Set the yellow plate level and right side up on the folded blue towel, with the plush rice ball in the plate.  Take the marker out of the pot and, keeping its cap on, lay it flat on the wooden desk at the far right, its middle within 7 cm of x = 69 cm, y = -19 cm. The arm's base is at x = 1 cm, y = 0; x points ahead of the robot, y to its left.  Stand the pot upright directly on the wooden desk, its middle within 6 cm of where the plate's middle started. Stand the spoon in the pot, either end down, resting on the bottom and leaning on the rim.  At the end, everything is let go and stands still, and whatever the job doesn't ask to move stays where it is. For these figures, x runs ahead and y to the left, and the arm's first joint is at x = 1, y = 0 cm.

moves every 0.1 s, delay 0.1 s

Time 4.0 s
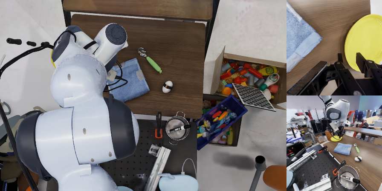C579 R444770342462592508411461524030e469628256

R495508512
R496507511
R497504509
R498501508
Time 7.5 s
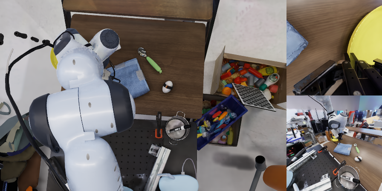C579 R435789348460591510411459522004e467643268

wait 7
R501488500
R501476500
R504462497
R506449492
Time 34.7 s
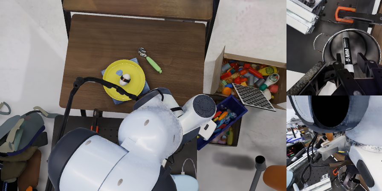C579 R532773270490599489483509598034e487614236

R504501500502499499466
R503500500502499499466
R501500499501499499469
R500501499500500500479
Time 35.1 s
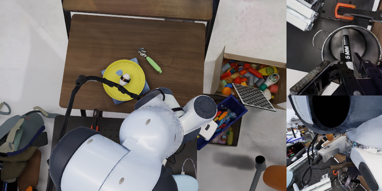C579 R534773271491599491482507598014e487614236

R498501498500500500485
R499501498500500500485
R498500498500500500485
R498500498
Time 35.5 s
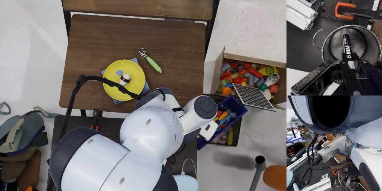C579 R534773271491599491482507598014e487613235

R498500498
R498500498
R498500498
R501491499
R503482499
R507467501
R508453504
R504444508501502503490
R501440512502503504490
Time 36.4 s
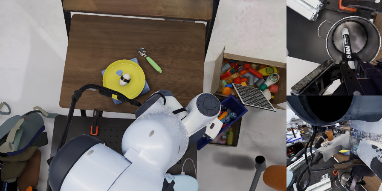C579 R539765271495599489479509597014e488611228

R498450510502503504490
R496462507502503503490
R495477502500503503490
R496487498499503502490
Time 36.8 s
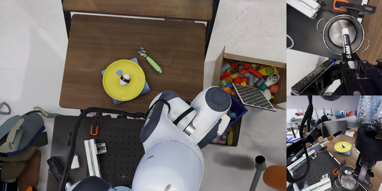C579 R539753275492599493480505598014e491607215

R498492496498503501490
R500494495497502500490
R499495495498502501490
R499495496498502501490
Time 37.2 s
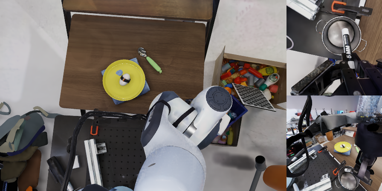C579 R538753274492599492480506598014e492606212

R499495497
R500495500
R500496501
R500498502
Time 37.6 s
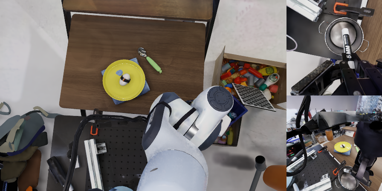C579 R538752273491599492482507598014e492606211

hold
hold
hold
hold
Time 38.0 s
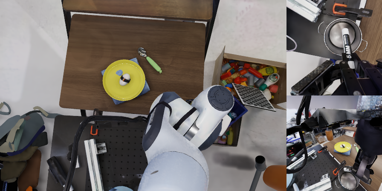C579 R538751274490599492482506598014e492606211

hold
R501500514501504502490
R502498529502509505490
R502498536502510506490
R505499542502510507490
R507502545502510507490
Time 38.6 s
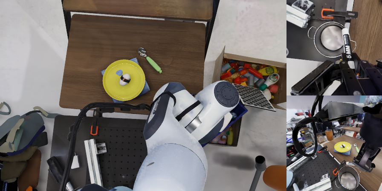C579 R537749283483599497493502600014e491607216

R507504548503511508490
R507506550503511508490
R508507550503511508490
R508508549503511508490
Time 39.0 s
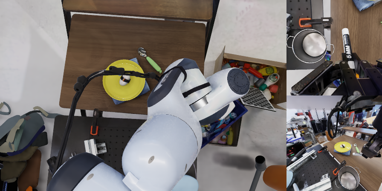C579 R536747295475597503505498600014e488609226

R508509550503512509490
R508510550504512509490
R508511550504513509490
R508512551504513509490
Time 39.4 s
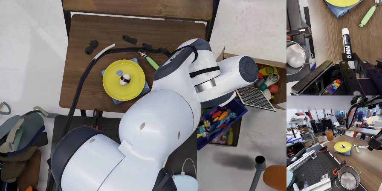C579 R537746312466593512520494598014e487615238

R507512552504514510490
R507512552503515510490
R506516552503516511490
R506519552504516511490
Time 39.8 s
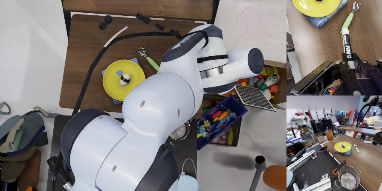C579 R537746326460589521534493594014e489621247

R506527550504517511490
R507532548504517511490
R507540543504517512490
R506546539504517512490
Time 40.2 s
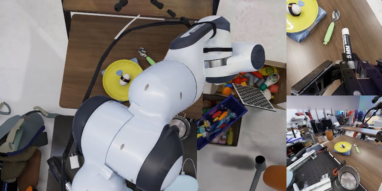C579 R537751340455583532549493587014e492628255

R507549536504517512490
R507552533504517511490
R507553532504517511490
R507553530505517511490
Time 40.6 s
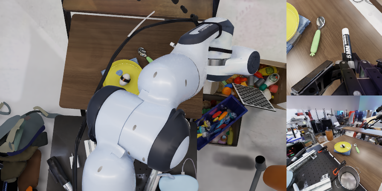C579 R537762349452577542562495579014e497638262

R507554529504517510490
R508554528504517510490
R509555521503513507490
R510555514502510504490
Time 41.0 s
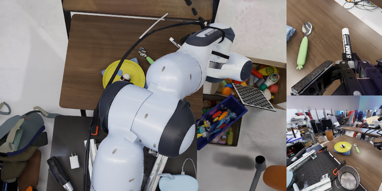C579 R536774357450569552571499570014e501648267

R510548508501507502490
R509541505501506500490
R509532503501505499490
R508526502501504499490
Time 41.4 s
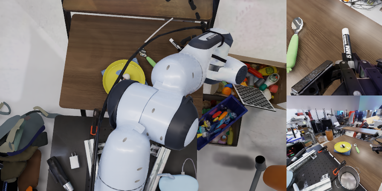C579 R537784359450568553574501568014e503655270

R508521501501503499490
R507519500501503499490
R507518499501503499490
R506516499501504499490
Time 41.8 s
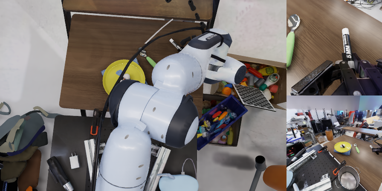C579 R537786359450569553574501568014e504658271

R506516498501504499490
R506515498501504499490
R506515498501504499522
R506514498501504499522
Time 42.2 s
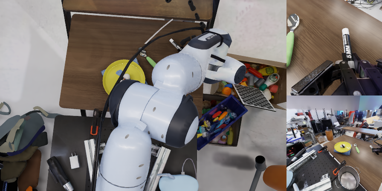C579 R537786360451569553574501567014e504658271

R505513497501503499522
R504509498501501500513
R506499495
R508490492
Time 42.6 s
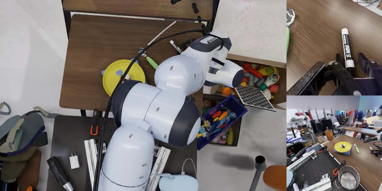C579 R539790358452568555576501565036e506659270

R512478484501499499500
R515468476500497499500
R510463466500491498500
R501461457499485497500
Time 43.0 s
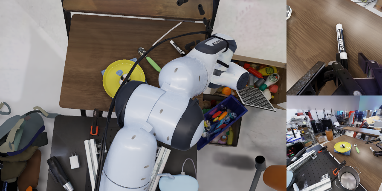C579 R545787356454569556575497566036e508657269

R493462451499479496500
R488464447498476495500
R486466445498474494500
R486467443498473494500
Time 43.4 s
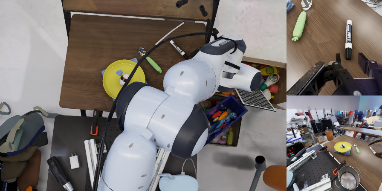C579 R547779344448573545559493580036e508650265

R485470442498473494500
R485472441497474494500
R485475440497474494500
R485476439497474493500
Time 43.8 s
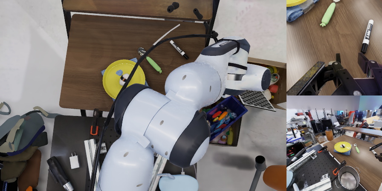C579 R546774331444577530536489593036e507644262

R485477439498473493500
R485477439498473494500
R485477439498473494500
R485477439498473494500
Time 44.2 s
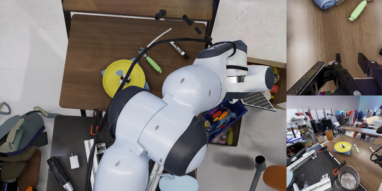C579 R546771316446583515509488599036e504638259

R486477439498474493500
R486477440498474493500
R488478440498474492500
R488478441498474492500
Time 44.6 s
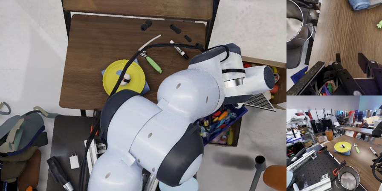C579 R545768302450587500482490598036e501631255

R488479441499474492500
R488479441499474492500
R488479441499474492500
R488480444500476493500
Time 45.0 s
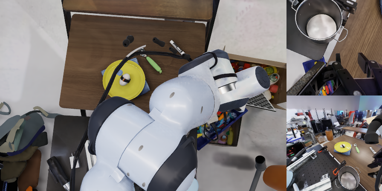C579 R545764287460591486455494589036e497624249

R487482455500482495500
R487484461501485496500
R489486465501487497500
R490487468500488497500
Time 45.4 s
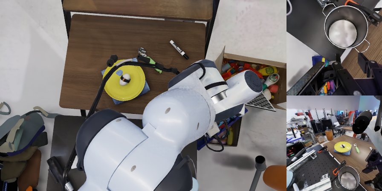C579 R545762277468593480440497580036e494618242

R490488471500490498500
R490490475500492498500
R491491478500493498500
R491491480500494499500
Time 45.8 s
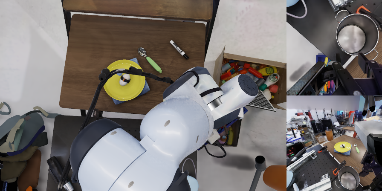C579 R544760272473593477433499575036e493615237

R492491480500494499500
R492491480501494499500
R493492482501495499500
R492493485501496500500
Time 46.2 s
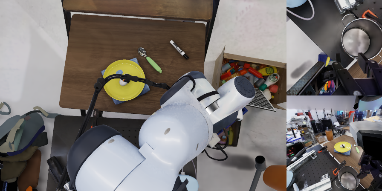C579 R544760269476594475430500571036e492614235

R492494488
R492494489
R493495490
R494495490
